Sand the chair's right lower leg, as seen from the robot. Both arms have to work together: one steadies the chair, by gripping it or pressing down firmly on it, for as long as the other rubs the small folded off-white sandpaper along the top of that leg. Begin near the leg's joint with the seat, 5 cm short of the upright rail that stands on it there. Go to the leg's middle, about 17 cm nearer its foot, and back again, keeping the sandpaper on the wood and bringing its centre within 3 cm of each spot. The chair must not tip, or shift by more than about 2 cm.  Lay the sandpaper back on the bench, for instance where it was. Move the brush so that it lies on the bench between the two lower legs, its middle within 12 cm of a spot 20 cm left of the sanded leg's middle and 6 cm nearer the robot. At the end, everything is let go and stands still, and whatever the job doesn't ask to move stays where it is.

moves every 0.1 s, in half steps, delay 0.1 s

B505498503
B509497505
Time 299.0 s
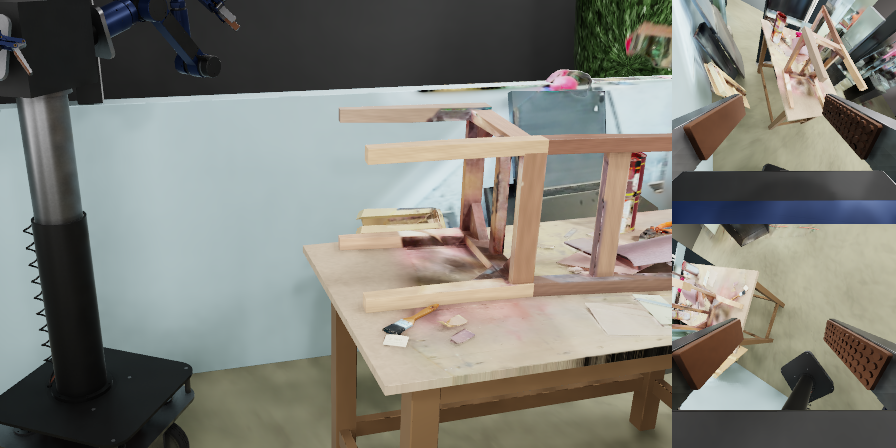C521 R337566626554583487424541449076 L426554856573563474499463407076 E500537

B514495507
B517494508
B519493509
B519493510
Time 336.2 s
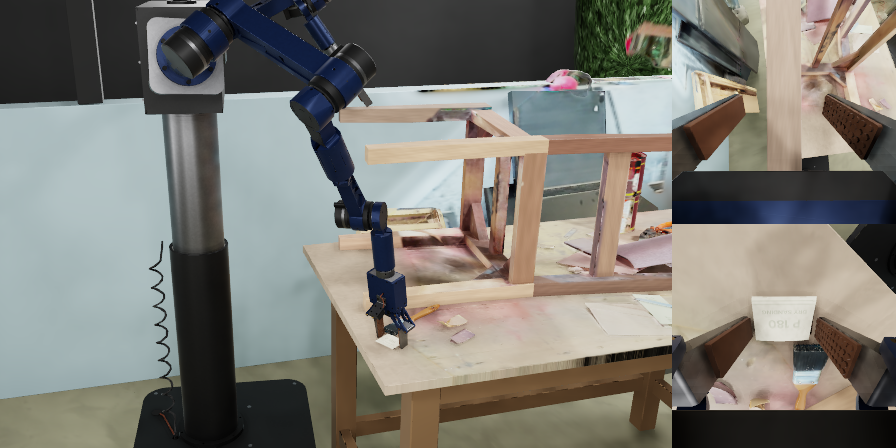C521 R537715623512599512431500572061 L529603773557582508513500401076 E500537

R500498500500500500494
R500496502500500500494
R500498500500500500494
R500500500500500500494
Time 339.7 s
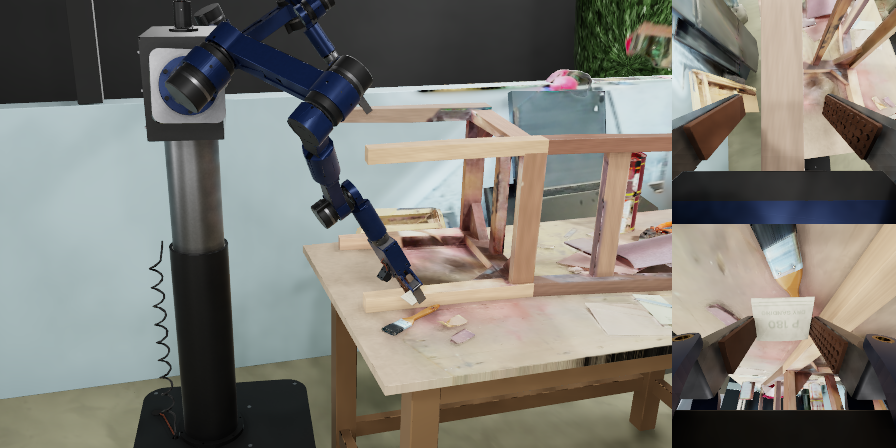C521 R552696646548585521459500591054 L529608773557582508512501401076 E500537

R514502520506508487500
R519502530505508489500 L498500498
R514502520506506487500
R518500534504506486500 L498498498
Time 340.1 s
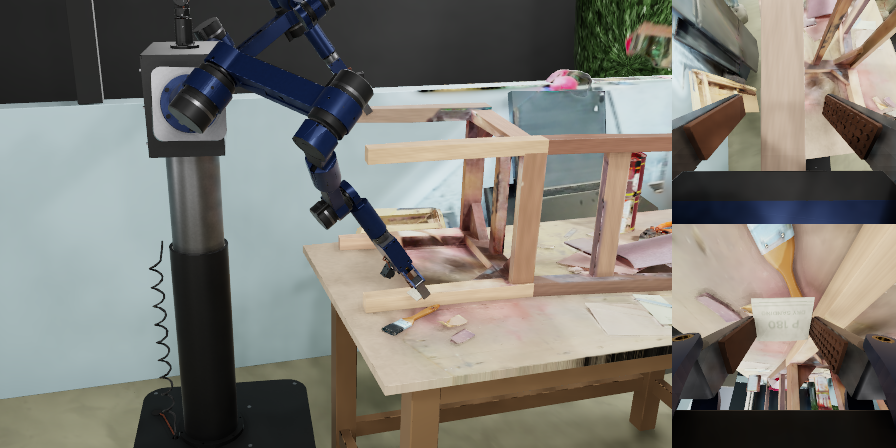C521 R556695651554582519465501594054 L529609773557582508512501401076 E500537

R516502520504506484500
R516504532506506487500 L498500498
R514504522506504485500
R520504537506504483500 L496498500
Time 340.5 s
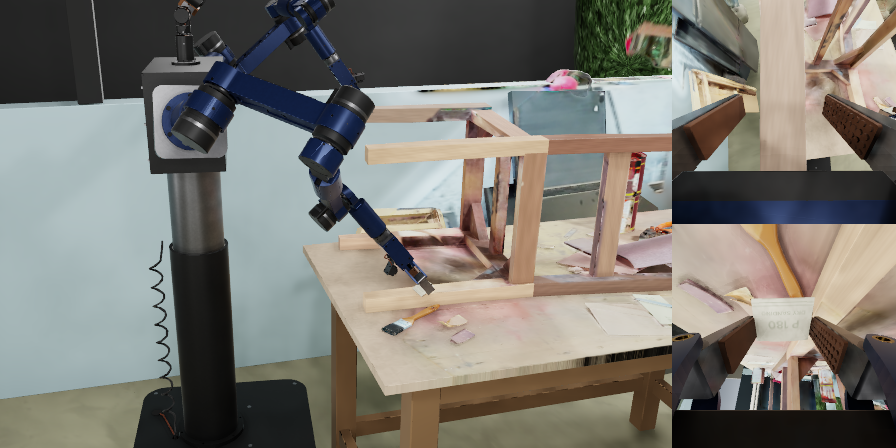C521 R560695657560578517470501596054 L530610773557582508513501401076 E500537

R537502547506512483500 L496500498
R520504537508506483500 L496498498
R534506538506504483500 L496498498
R561506549506508481500 L496500498
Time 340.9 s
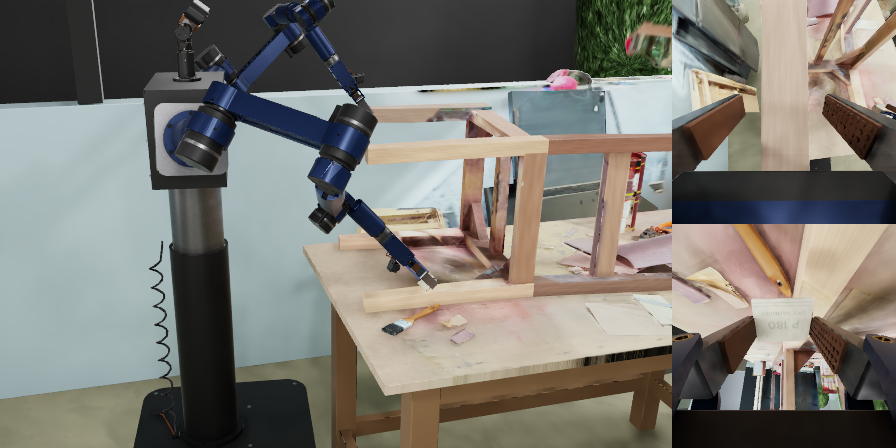C521 R566695664568572515477501597054 L530610774557582508513501401076 E500537

R570506557505504489500 L496500498
R575510545 L496500498
R584506538500502504500 L494494497
R585506534497502508500 L494494497
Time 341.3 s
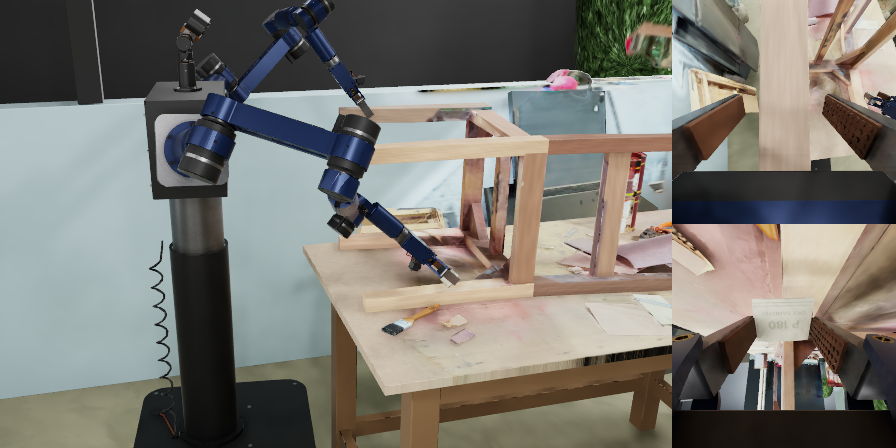C521 R582696673572568514480501598054 L530611774557582508513501401076 E500537

R583504534499500506500 L494494497
R581506532499500506500 L494494497
R574508525 L498496498500502500481
R568510520 L498498500500502500481
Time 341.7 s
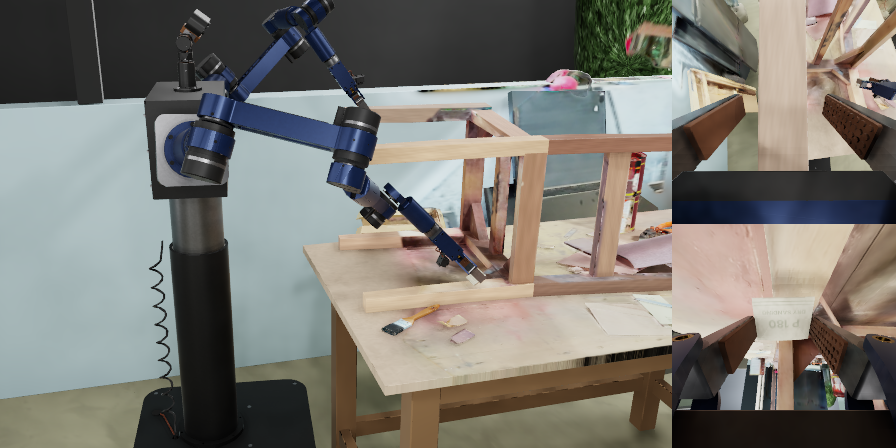C521 R600698679569572513480501598054 L530611773557582508512501401074 E500537

R551512514 L498500500500500500467
R541510511 L500500500500500500481
R525508509 L500500500500502500474
R513504506 L500500500500500500482
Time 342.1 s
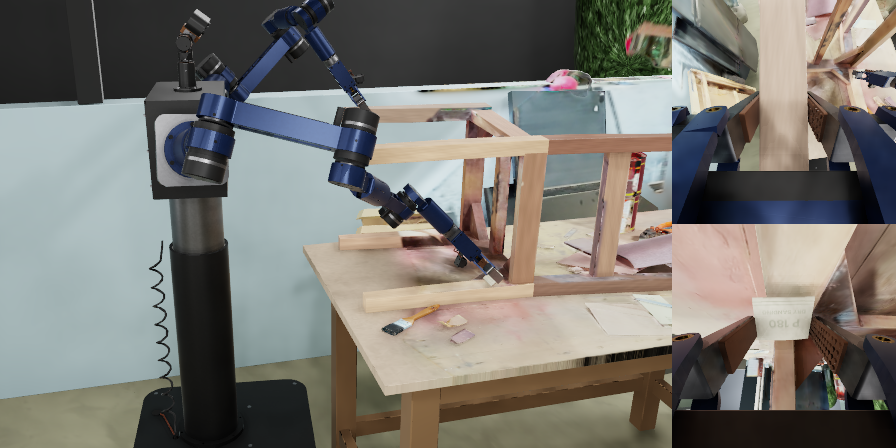C521 R610699682569572513481501598054 L530611773557582507512501401041 E500537

R508502503 L500502500500500500482
L500502498500500500482
hold
hold
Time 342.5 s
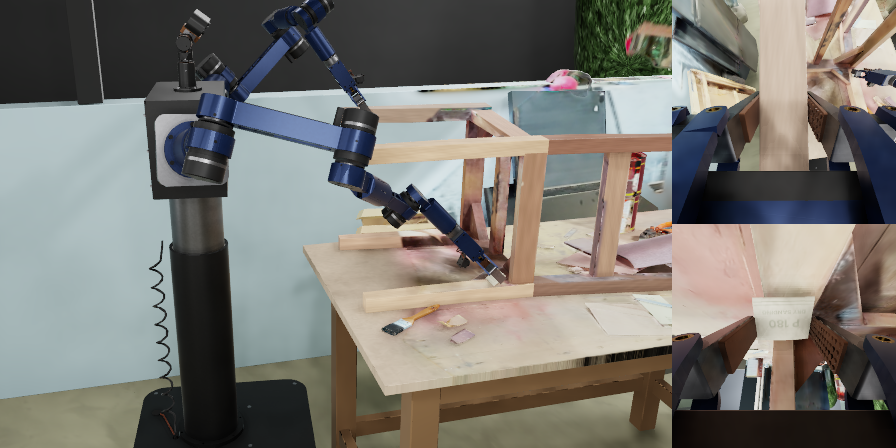C521 R612700683568572513481501598054 L530611773557582507512501401041 E500537

hold
R500502504
R499502510
R499502512
R499502512
R497502508
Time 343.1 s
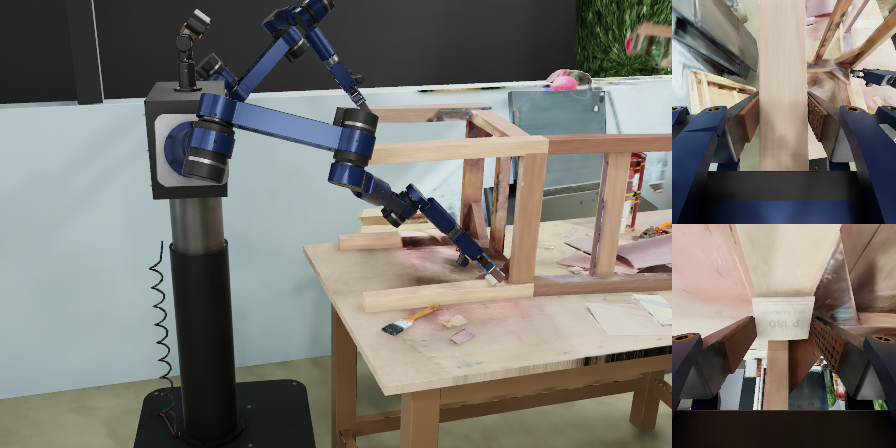C521 R611700685568572513480501598054 L530611773557582508512501401041 E500537

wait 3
R500504500
R500506500
hold
hold
R500504500
R500504500
R500504500
R500506500
R500506500
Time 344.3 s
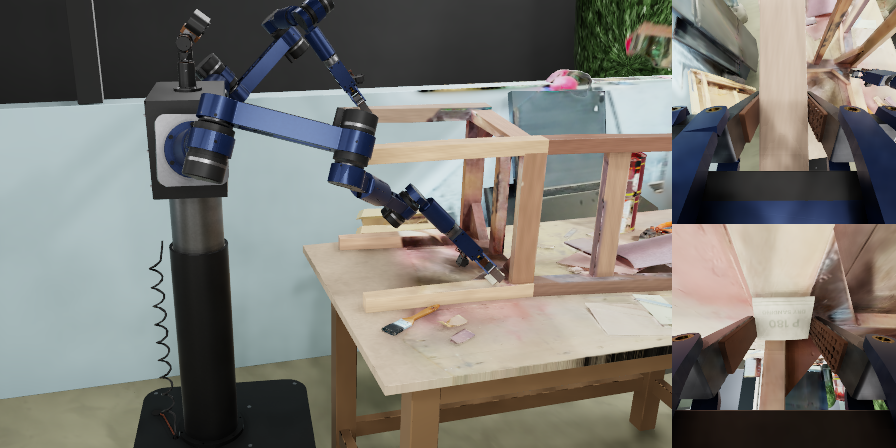C521 R612700685569572513480501598054 L530611773557582508512501401041 E500537

R500504500
R500504500
R500504500
R500506500
R500506500
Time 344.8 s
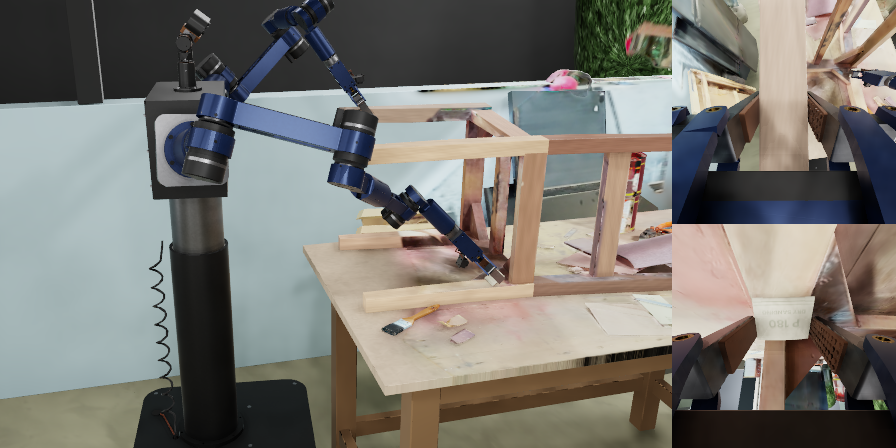C521 R612701686569572513480501598054 L530611773557582508512501401041 E500537

R500504500
R500500500
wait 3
R494502497
R488502497
R474504495
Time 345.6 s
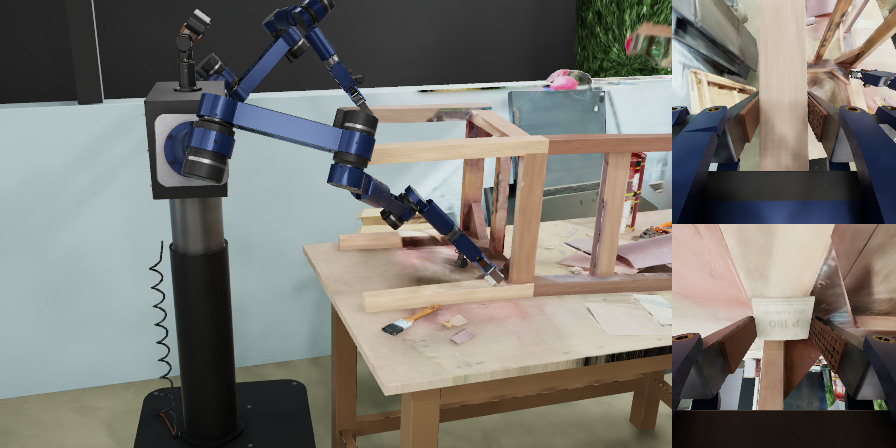C521 R611701686569571514480501598054 L530611773557582508512501401041 E500537

R465504492
R461502489
R457502489
R457502489
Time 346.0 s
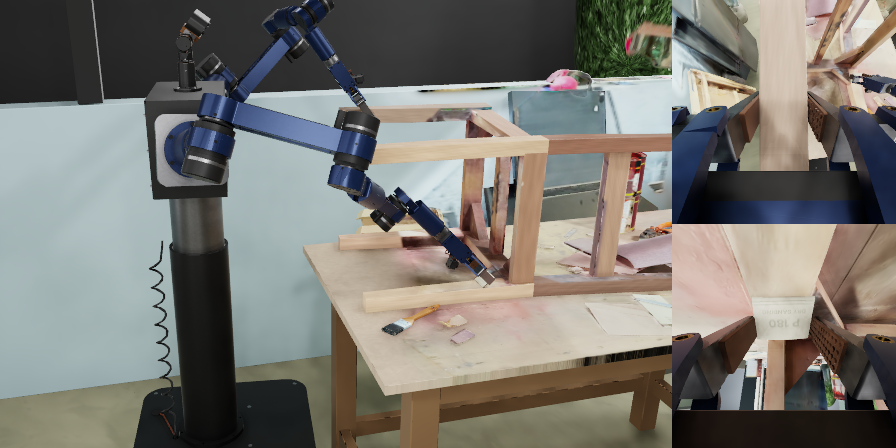C521 R604701684569571513481500598054 L530611773557582508512501401041 E500537

R455502489
R457502489
R459502489
R455504491
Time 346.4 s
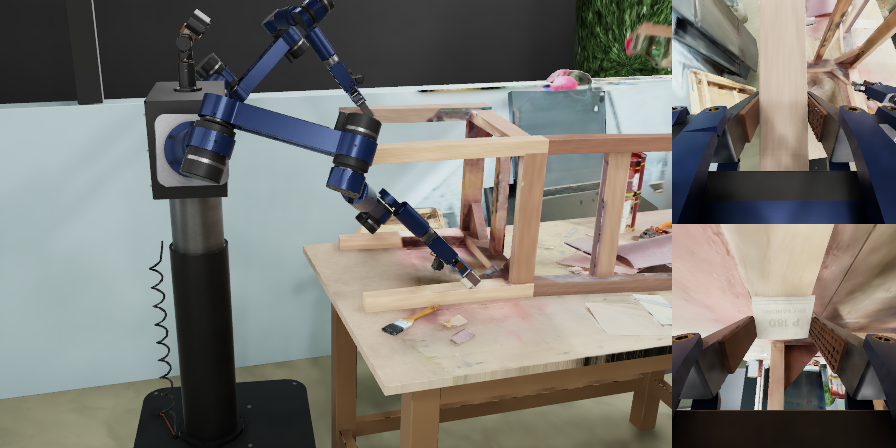C521 R594701682569571513480500598054 L530611773557582508512501401041 E500537

R457504491
R457502491
R455502491
R455502491
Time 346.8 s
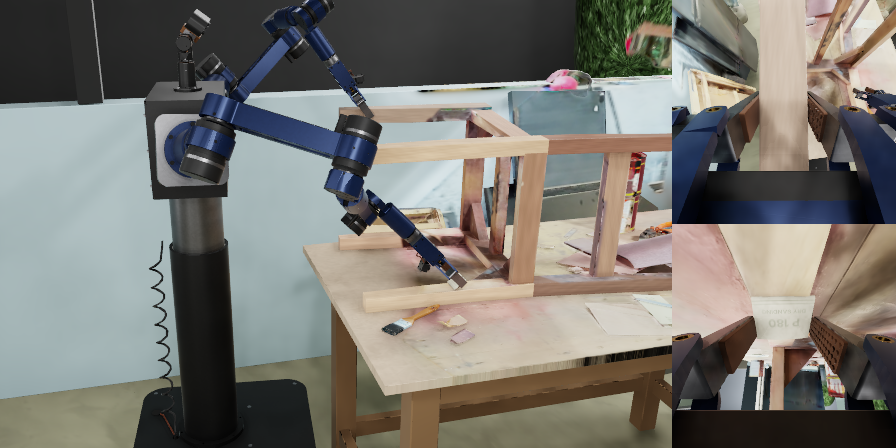C521 R585702680569571513480501598054 L530611773557582508512501401041 E500537

R455504491
R455504491
R455502491
R457502491
